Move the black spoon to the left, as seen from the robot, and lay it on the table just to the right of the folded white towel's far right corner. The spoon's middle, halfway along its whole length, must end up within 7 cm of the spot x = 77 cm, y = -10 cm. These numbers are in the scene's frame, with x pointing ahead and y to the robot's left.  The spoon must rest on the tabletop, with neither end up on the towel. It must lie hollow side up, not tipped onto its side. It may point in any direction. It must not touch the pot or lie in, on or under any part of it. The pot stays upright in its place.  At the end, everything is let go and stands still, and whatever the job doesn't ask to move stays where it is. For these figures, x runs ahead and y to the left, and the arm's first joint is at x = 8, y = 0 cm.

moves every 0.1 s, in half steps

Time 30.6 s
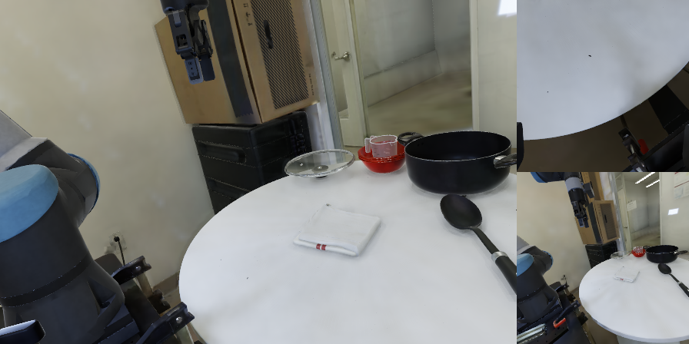C519 R476505393497600498493497400085

R526508500500496500500
R554518501500492500500
R596532502500482500500
R618540502500474500500
R633546500502466501500
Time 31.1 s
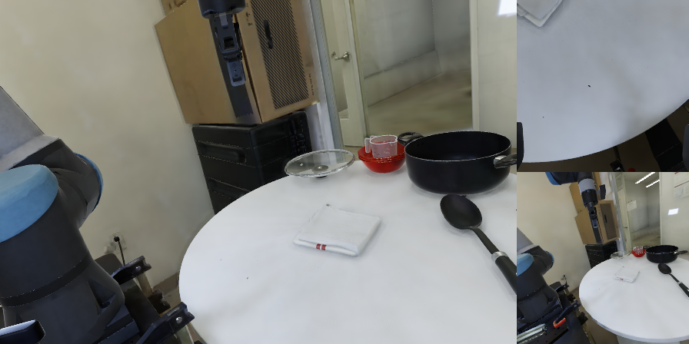C519 R494510394497600498505498400085

R634548499503464499500
R634550499503460499500
R633552497501458498500
R631554496500456500500
R630558494500458500500
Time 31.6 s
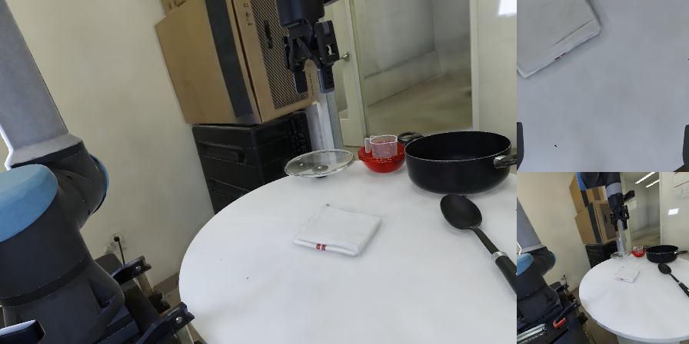C519 R525521394499600498537499407085

R629560493502458501500
R629562493502458501500
R627564491502460501500
R626568489503464499500
R620570484503470499500
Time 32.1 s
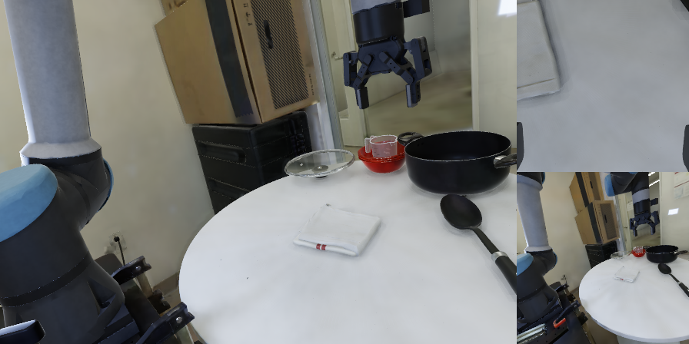C519 R554535392500600500564500423085

R615570484500474500500
R594562487499484502500
R577554488499492502500
R539532492
R515516495
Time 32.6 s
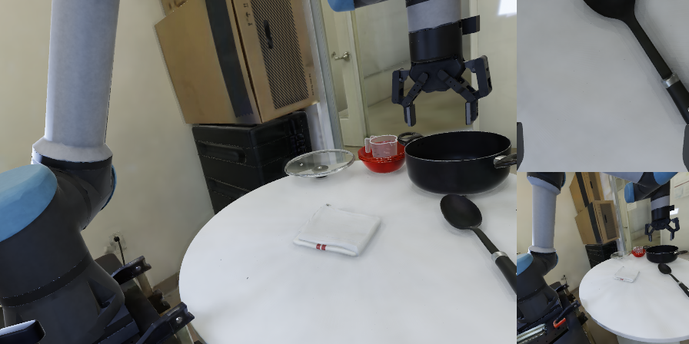C519 R572546390500600500572500430085

R499504497
hold
R498504499
R498504499
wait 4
R510526488500490500491
R521550475500480500491
R535586461500458500478
R541604455500444500486
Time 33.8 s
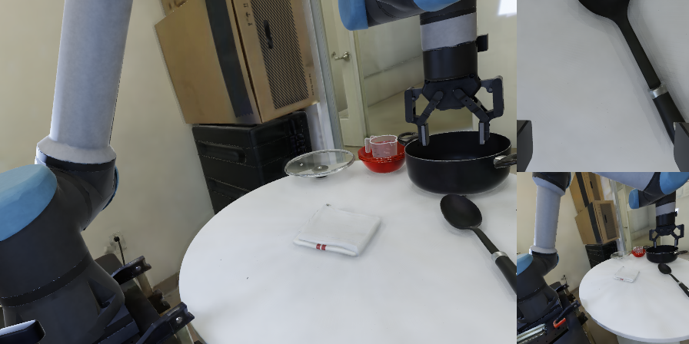C519 R576556385500600500582500443070

R544620454500434500472
R541620455500434500484
R536622463500446500482
R533622467500460500500
R522604481500480500500
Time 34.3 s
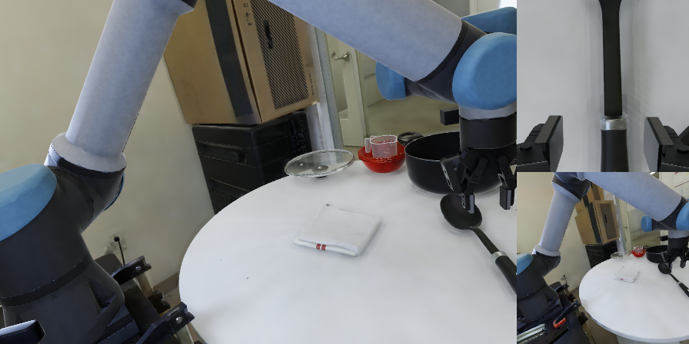C519 R584584376500600500598500482044

R513582487500492500500
R505542496
R504516498
hold
hold
R503518499
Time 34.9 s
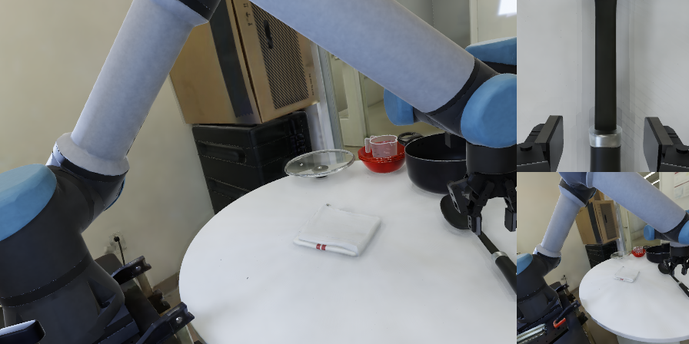C519 R585592375499600500599501484044

R503536499
R503548499
R502546501
R500540500
R500536500
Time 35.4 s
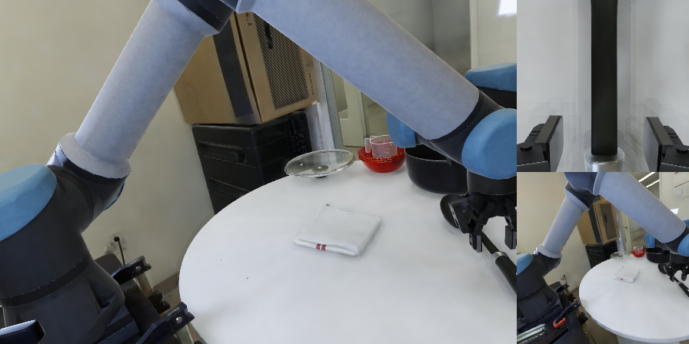C519 R585602375500600500599500484044

R502524501
R502520501
R502508501
R502504501
R502500501501500498460
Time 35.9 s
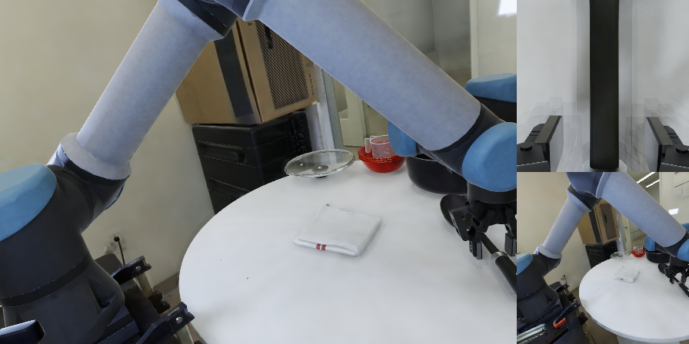C519 R585605375499600500599500484044

R502500501501500498460
R500500500500500500460
R500498500500500500471
R500498500500500500485
R502500501500500500485
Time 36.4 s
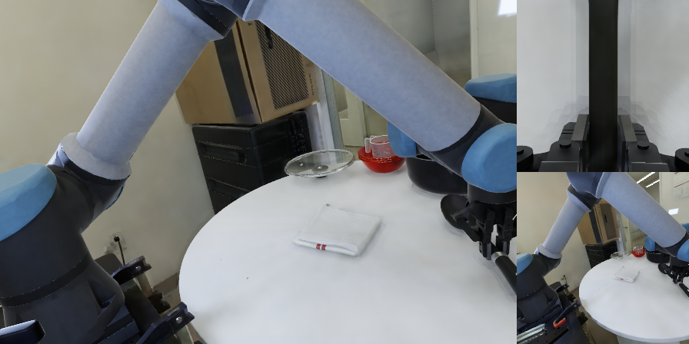C519 R585605375500600500599500484015

R500484504500500500485
R497470508
R492456523500498500490
R489450536500496500490
R490464530
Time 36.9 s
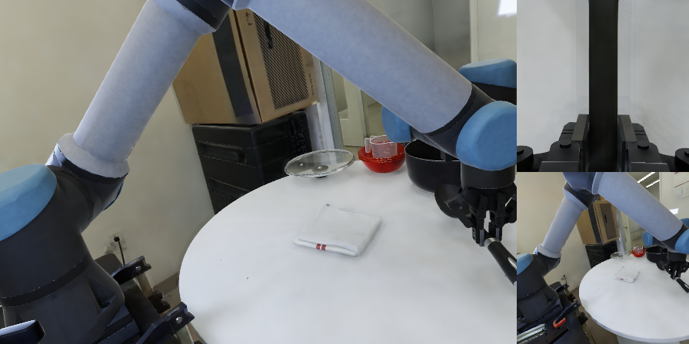C519 R584599379499600500599501485015

R496480514
R499494502
R501494503
R501494503
R501494503
R500496500
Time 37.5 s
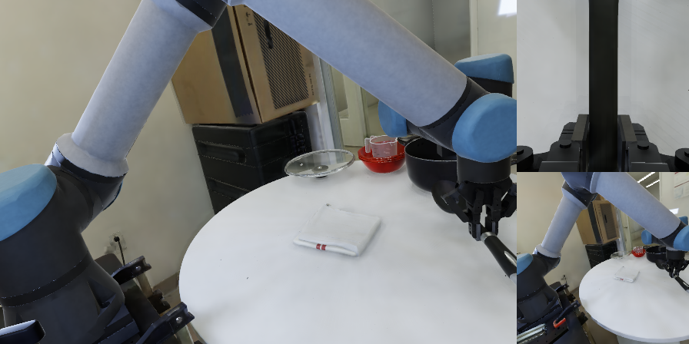C519 R584597380500600500599500486015

hold
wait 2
R489496531500496500490
R478492560500494500490
R465490599500488500490
R457488615500484500490
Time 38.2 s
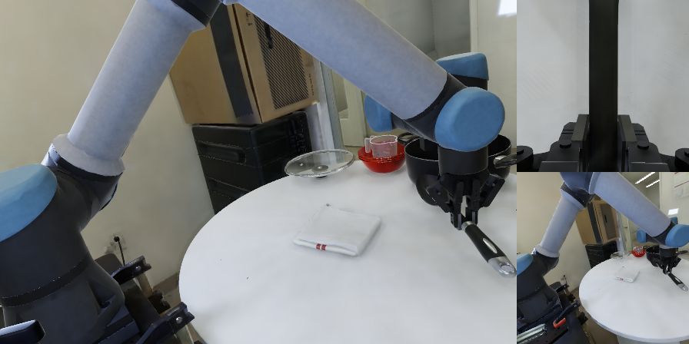C519 R580596389500600500599500489015

R453492624500480500490
R454494620500480500490
R459498607500484500490
R463500598500488500490
R472514577500494500490
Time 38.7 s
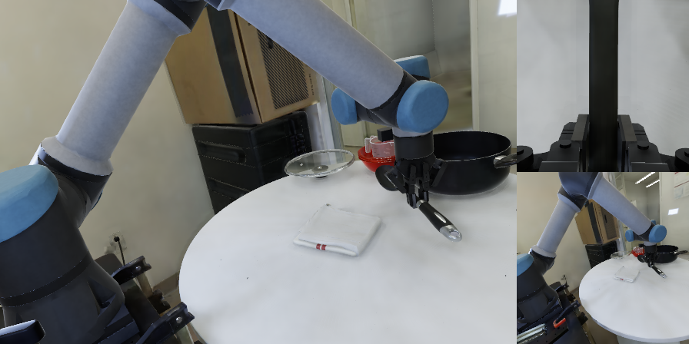C519 R570595417500600500600500504015

R477530561
R487546535
R494550517
R498544503
R499534502
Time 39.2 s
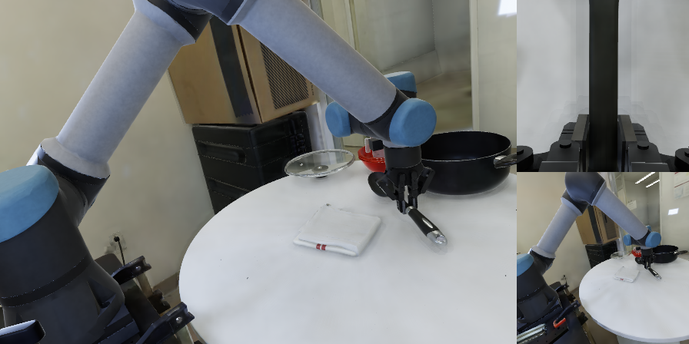C519 R568602423500600500600500504015

R500520500
R500514500
R500510500
R500510500
R498506499
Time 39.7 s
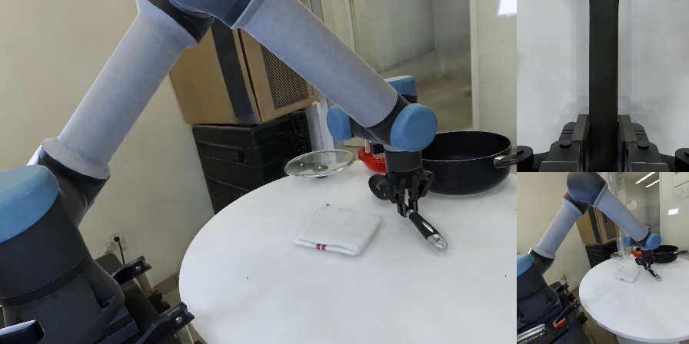C519 R568604423500600500600500504015

hold
hold
hold
R500502500500498500523
R500500500500498500523
R500500500500500500523
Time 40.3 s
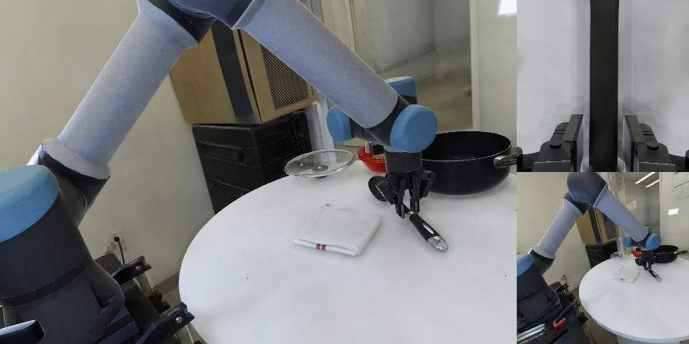C519 R567605423500600500600500505029

R500500500500500500516
hold
hold
hold
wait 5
R500482500
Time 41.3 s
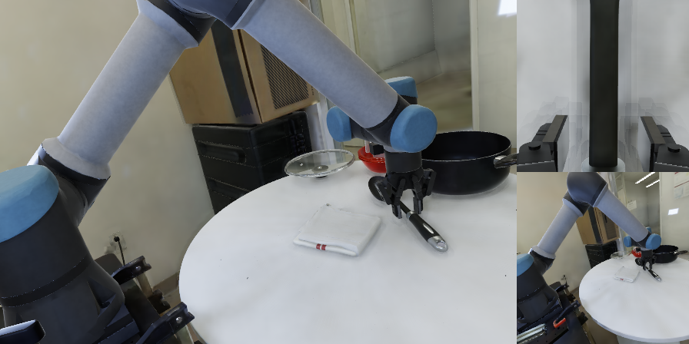C519 R567604423500600500600500505038

R500466500
R501430498500500500518
R499410497500500500518
R501384491501500498540
R501378487501500498534
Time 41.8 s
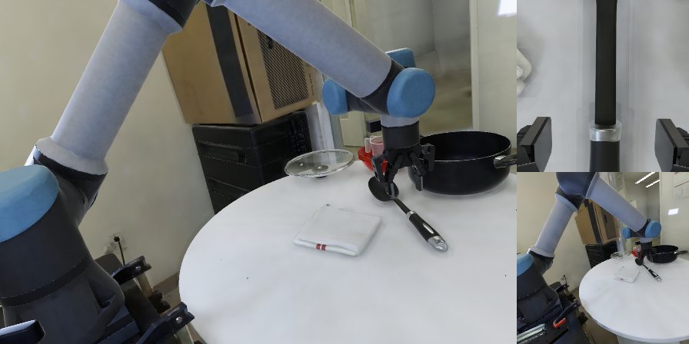C519 R567588422499600500600501505061

R504390483501500498529
R503408485500500500519
R504446491500502500507
R503472495
R502492497
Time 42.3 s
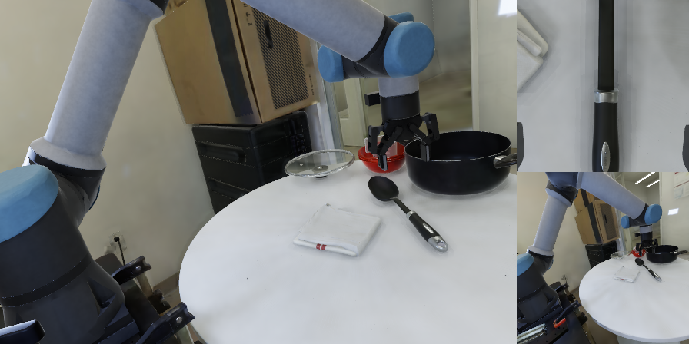C519 R567574420499600500600501505085

R502492497
R502492497
R501496498
hold
hold
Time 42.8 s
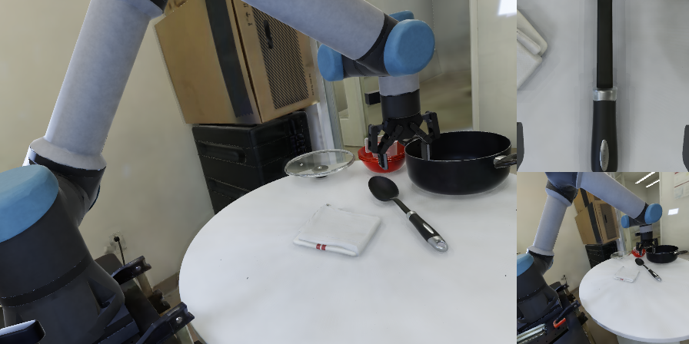C519 R568574420499600500600501504085

hold
hold
hold
hold
hold
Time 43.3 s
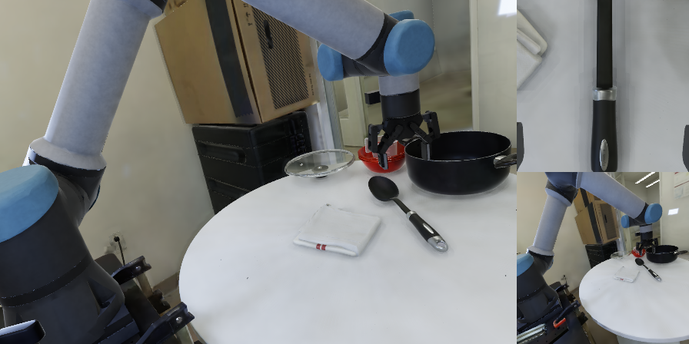C519 R568573420499600500600501504085

hold
hold
hold
hold
hold
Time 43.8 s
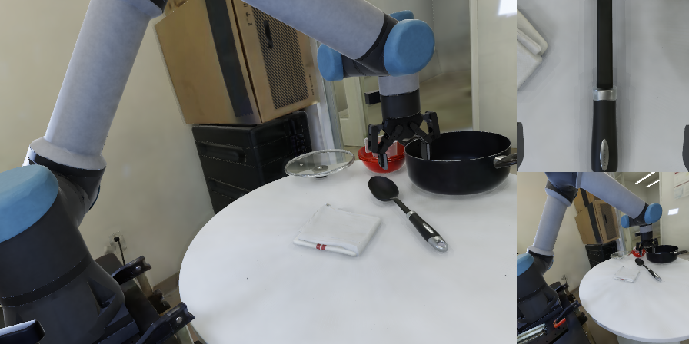C519 R568573420499600500600501504085

done
